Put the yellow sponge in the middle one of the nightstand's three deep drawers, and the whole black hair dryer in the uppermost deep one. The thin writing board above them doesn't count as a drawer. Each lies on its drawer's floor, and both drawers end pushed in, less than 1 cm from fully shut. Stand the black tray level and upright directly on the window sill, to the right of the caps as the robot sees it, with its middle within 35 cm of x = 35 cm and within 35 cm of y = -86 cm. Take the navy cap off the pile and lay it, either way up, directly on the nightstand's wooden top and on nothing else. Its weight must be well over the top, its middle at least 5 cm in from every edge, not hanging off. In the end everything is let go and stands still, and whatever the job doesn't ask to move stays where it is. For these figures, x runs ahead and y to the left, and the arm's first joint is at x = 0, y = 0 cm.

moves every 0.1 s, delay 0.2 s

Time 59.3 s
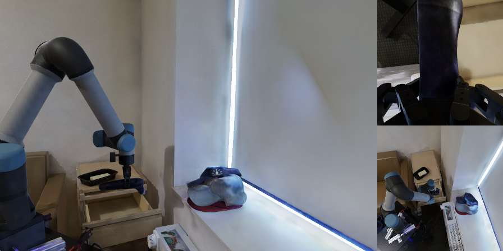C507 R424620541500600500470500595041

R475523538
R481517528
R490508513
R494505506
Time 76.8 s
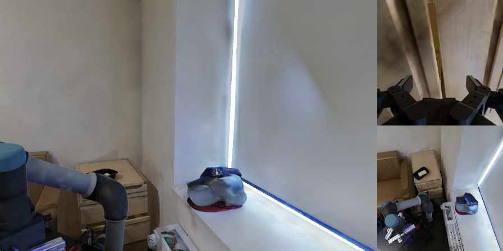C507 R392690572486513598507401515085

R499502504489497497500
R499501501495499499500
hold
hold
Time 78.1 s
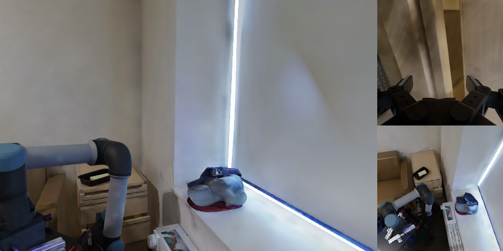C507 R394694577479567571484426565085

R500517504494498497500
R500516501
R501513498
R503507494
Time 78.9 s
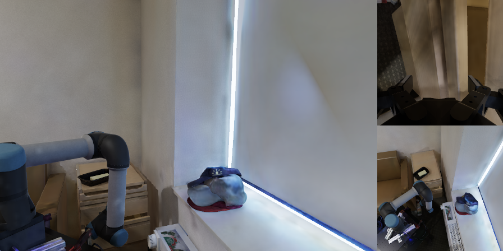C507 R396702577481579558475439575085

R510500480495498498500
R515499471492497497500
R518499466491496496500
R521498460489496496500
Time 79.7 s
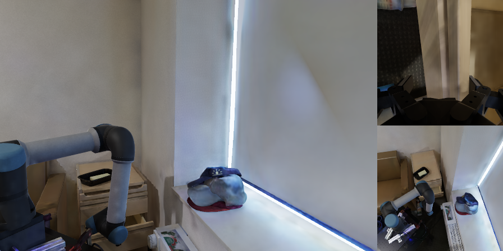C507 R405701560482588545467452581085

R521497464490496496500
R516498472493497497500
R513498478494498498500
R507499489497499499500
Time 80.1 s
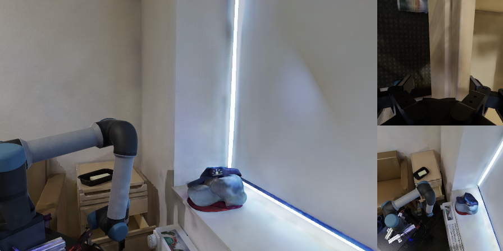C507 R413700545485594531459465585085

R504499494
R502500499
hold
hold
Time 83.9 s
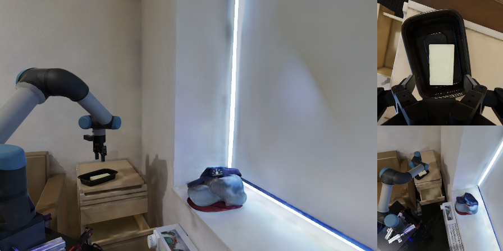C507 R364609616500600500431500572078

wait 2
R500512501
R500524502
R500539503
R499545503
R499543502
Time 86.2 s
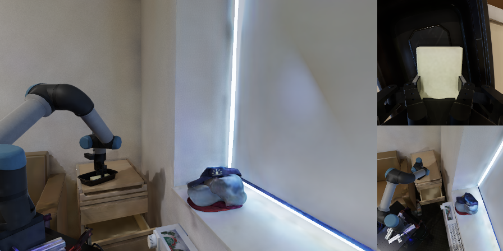C507 R364637617500600500431500572054

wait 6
R500486500
R500473500
R501454498
R502445497
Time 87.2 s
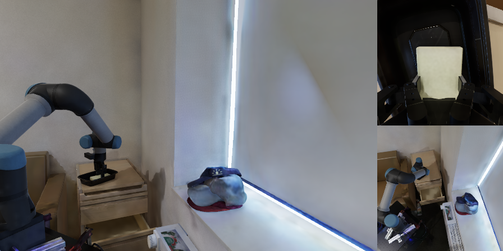C507 R364637617500600500431500572054

R511447485500502500490
R520455475500504500490
R535477456500508500490
R543490446500510500490
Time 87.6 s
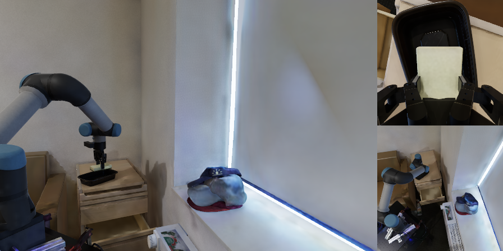C507 R365617615500600500431500573054

R550504436500511500490
R551506436500511500490
R551512436500511500490
R550516437500511500490
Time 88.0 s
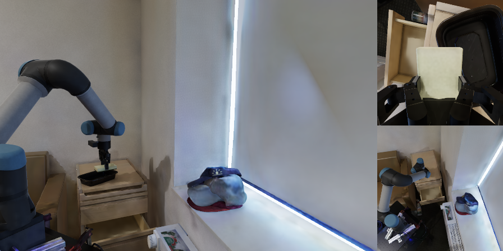C507 R380614595500600500440500580054

R545531443500510500490
R541544449500509500490
R529563465500506500490
R520573475500504500490
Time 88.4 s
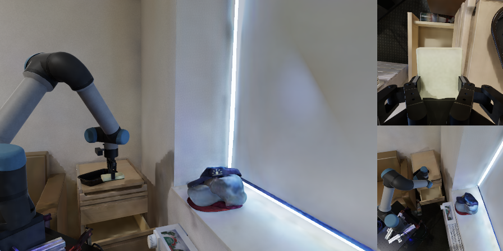C507 R396622574500600500451500587054

R507582490
R503582495
R499583501
R499584501
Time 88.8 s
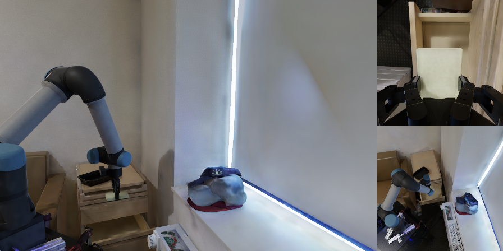C507 R403648567500600500455500589054

R498584502
R498584502
R497579502
R498575502
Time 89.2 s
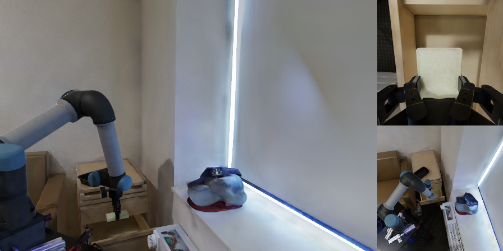C507 R402677568500600500455500589054

R498559501
R498546500
R499531499
R499527499
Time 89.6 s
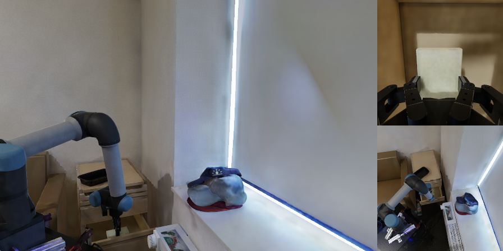C507 R402702569500600500455500590054

R500524499
R500524499
R500523498
R499522498
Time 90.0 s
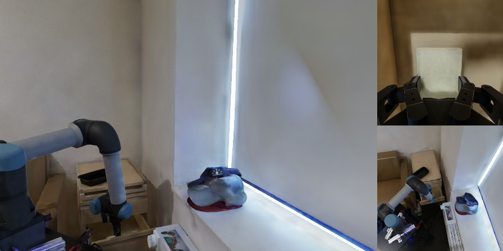C507 R402711569500600500455500589054

R500514498
R500507498
R500501498
hold
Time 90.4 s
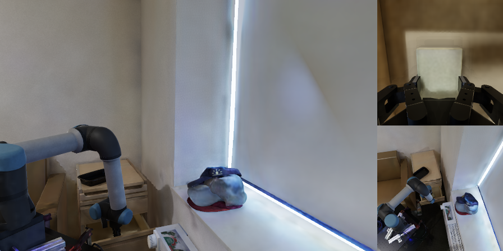C507 R402717569500600500455500589054

R500501498
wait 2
R500501499500500500522
R500501499500500500522
R500500499500500500522
R500500500500500500517
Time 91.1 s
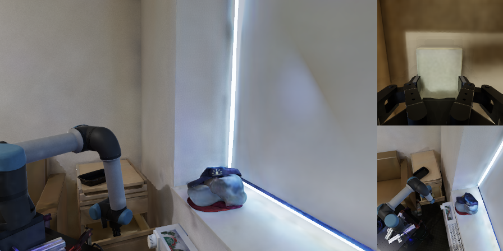C507 R402717569500600500455500589056

R500488500500500500505
R501476501
R501457500
R502447502
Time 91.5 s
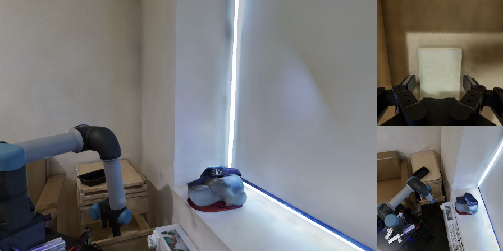C507 R401717568500600500455500589076

R507437498503503502500
R513435495507505504500
R522439490511508506500
R526446488513509507500
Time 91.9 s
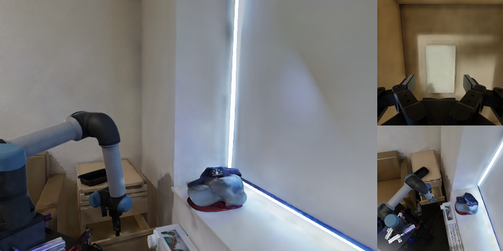C507 R402698567499600501457498590076

R523461490512508506500
R517471492509506504500
R509485498505503501500
R505492500
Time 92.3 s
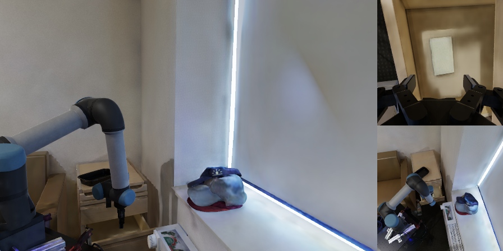C507 R409682563492599515466483593076

R502497502
R501498501
R501498501
R500498501
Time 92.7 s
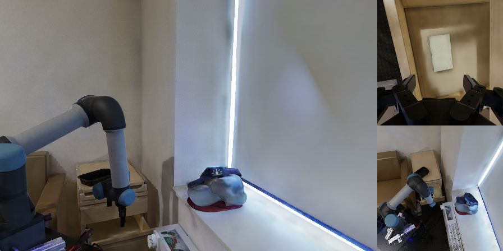C507 R411678562491598519469479593076

hold
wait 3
R506502494501501501460
R511504487503502502460
R520507475506504504460
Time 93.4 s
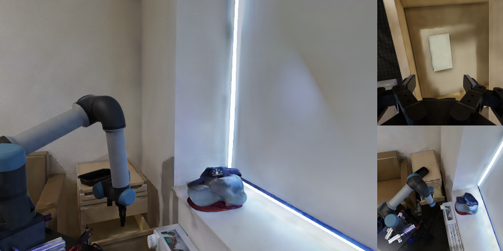C507 R412678562491598519469479593076

R523509468507505504460
R528512461508506505460
R529514460508506505466
R526519464508505505479
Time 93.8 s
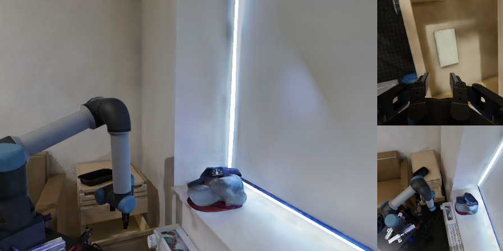C507 R419679554489596527474471592028

R520523471506504504494
R511533482504503503500
R506539489502502502500
R501543497
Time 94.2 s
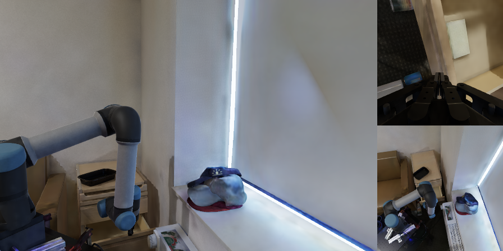C507 R428686543486592536482461590001

R499541499
R496532505
R494523509
R493513511
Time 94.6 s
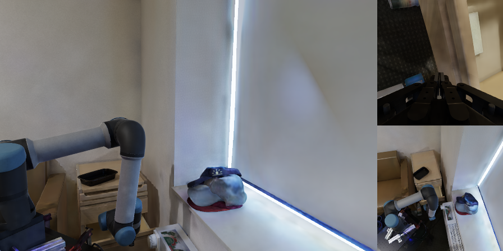C507 R429698542485591538483460590001

R493508510
R493505510
R492505510
R491505512500500501499
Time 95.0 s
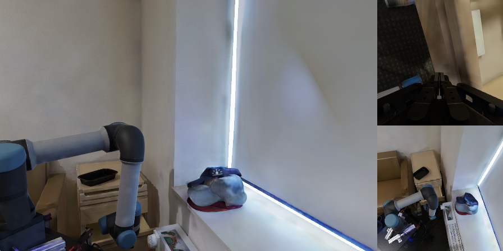C507 R427703545485591538483460590001

R489504514501501501499
R486503523503502502499
R482502529505503502499
R478502538509504503499
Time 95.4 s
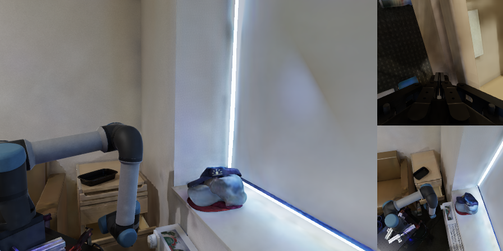C507 R425703551485591539484459590001

R476502542512505504499
R475502546517507505499
R475502546521509506499
R476503544524510506499
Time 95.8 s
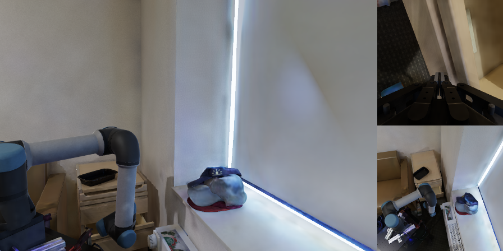C507 R418703564485585551491448585001

R478503542525510506499
R481503534522509505499
R484503528518508504499
R488503519511505503499
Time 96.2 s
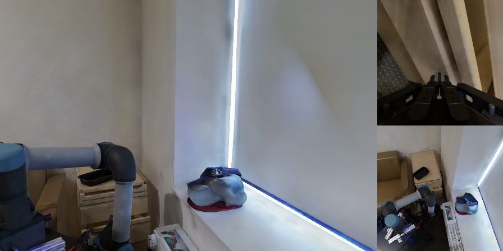C507 R412703578487568572503428569001

R490503515507503502499
R492502511503501501499
R492502510
R493502509
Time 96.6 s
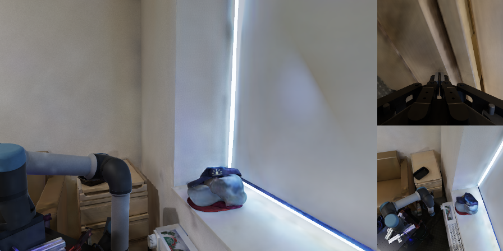C507 R408704587491554584512417555001

R493503509
R495503505
R496503502
R498503499
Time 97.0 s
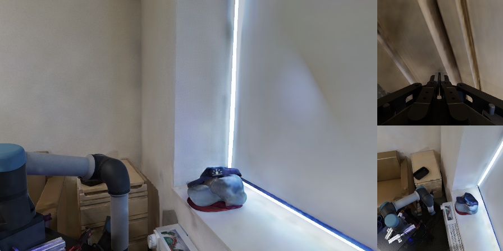C507 R406703591491553584512416554001

R498503499
R498503499
R498503499
R499502499
R499502499
hold
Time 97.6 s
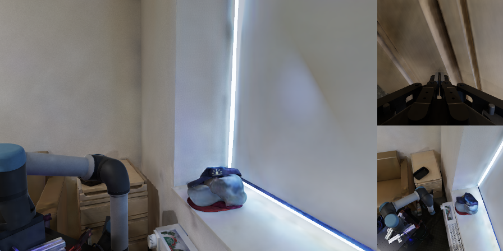C507 R405704591491553584512416554001

hold
hold
hold
R505492491500500500539
R509484481500500500539
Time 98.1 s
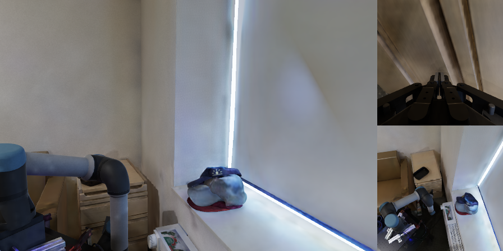C507 R405704591491553584512417554001

R512462473500499499539
R512446474500499499526
R507427481499498499515
R503419489499498499500
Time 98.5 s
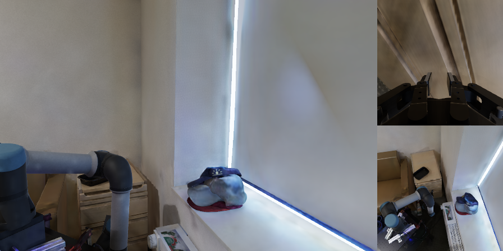C507 R407697584490554584512417554031

R499413494499498498500
R499413495499498498500
R495415499496494496500
R491416501494491494500
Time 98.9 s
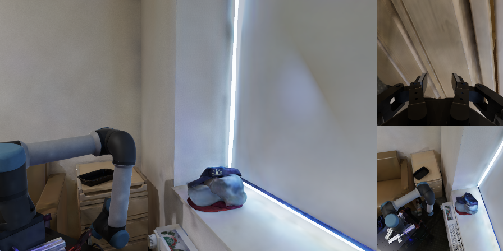C507 R407669579489555583509418556040

R484418509489484490500
R479420513486480488500
R472427522481472484500
R468434526479469483500
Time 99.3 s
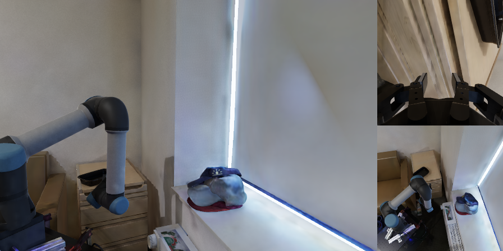C507 R403640580483564574495424565040

R465443531476466481500
R464447533476465480500
R467454532478467481500
R470458529479469482500
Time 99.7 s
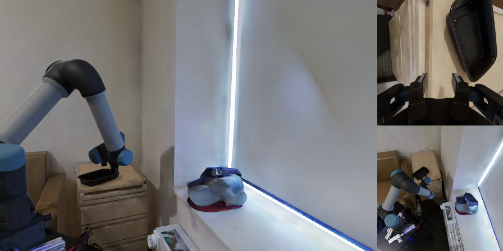C507 R391619589475586544454449573040

R479468522485477487500
R485476516489483490500
R493488508496492496500
R497494504498497498500
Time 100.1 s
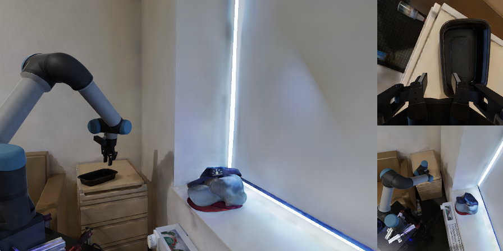C507 R381605599483598514423478559040

hold
hold
hold
hold
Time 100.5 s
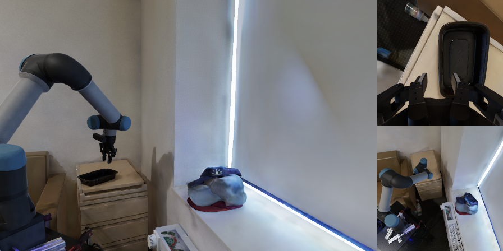C507 R380604600485598510419482556040

R499510501502500502500
R498520502504499505500
R496536504506498508500
R496544504506498510500
R495547504505499509500
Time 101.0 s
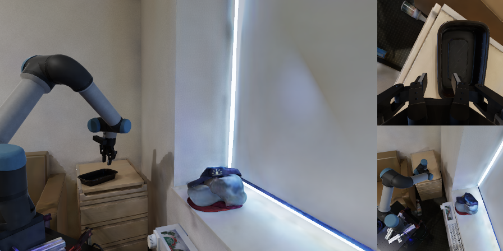C507 R379608601482597513420478555040

R494543503504499508500
R494535503503499505500
R494529503502499503500
R495523502
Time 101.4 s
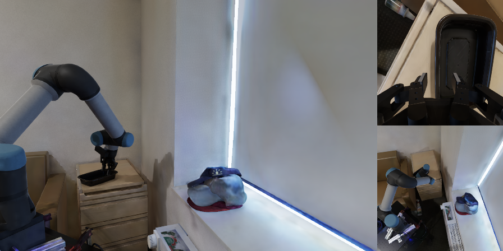C507 R378621603472594518421467552040

R495521503
R496512502
R498506501
hold
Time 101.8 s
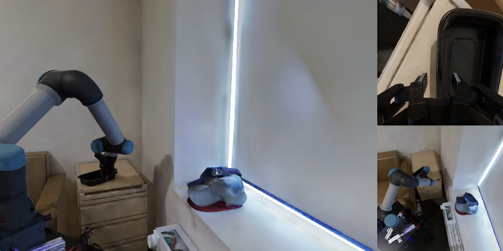C507 R376631604470593520422464551040

hold
R499500500500500500460
R499500500500500500460
R499500500500500500461
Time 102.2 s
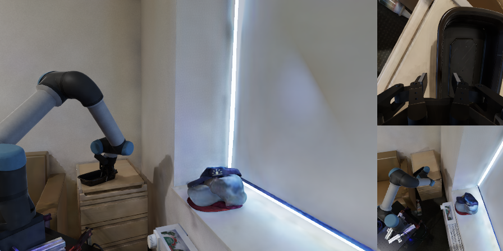C507 R375631604470593520422464551040

R500500500500500500475
R500500500500500500490
R500501500500500500490
R500501500500500500490
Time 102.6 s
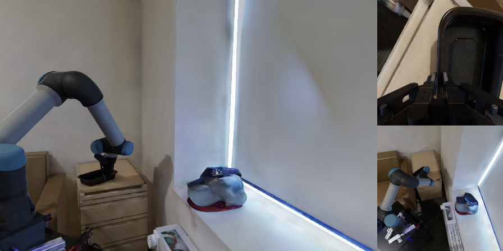C507 R375631604470593520422464551010

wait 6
R501487497
R502473495
R509454484500503500490
R516446476500506500491
R529451459500513500491
R539460449500517500491
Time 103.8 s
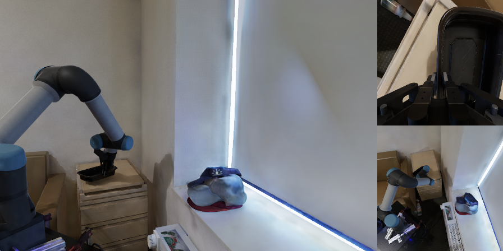C507 R376622601470593520423464552010

R547474437500521499491
R550479435501521499491
R551484433501522499491
R552484433501523500491
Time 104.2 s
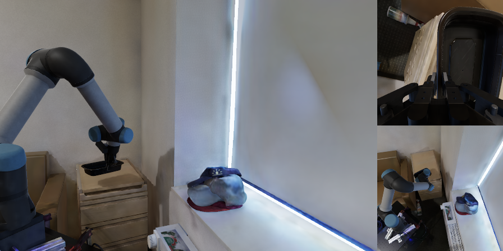C507 R387610585473593524433464565010

R552484432500523500491
R552484432500523499491
R552484432500522499491
R551484432501523499491
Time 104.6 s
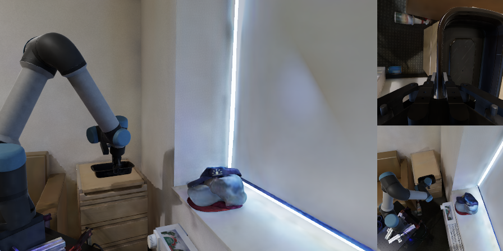C507 R407605557482593531457464583010

R551484432501523499491
R551484432501523499491
R552485432500522499491
R551485431500522499491
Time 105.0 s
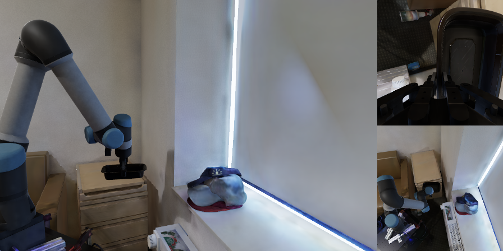C507 R425600533492593535481464591010

R551485431500523499491
R550485430500523500491
R550486430500523500491
R549486430500522500491
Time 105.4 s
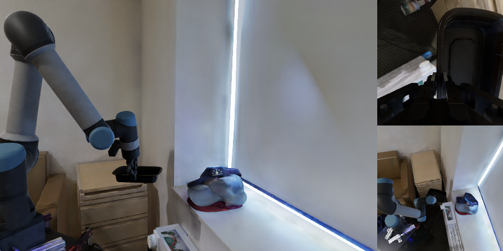C507 R443595508502593536507464593010

R550486430500523499491
R551487431500523500491
R554487432500523499491
R556488434500522499491
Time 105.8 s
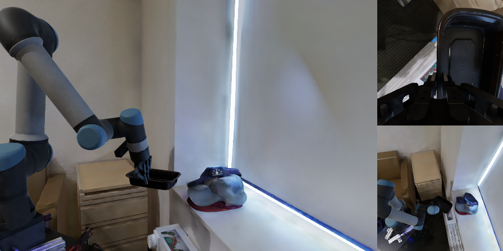C507 R461591483512593534533464588010

R559490436500522499491
R561491438500523500491
R566494444500523500491
R569497448500522500491
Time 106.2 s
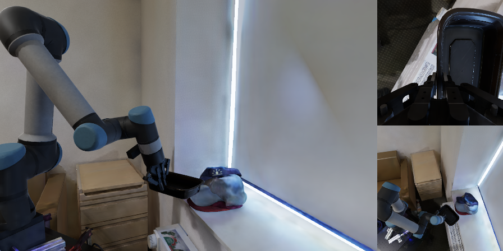C507 R478588463520593530553464577010

R576503459499520500491
R579506466499519500491
R582512483499517499491
R582516495500514499491
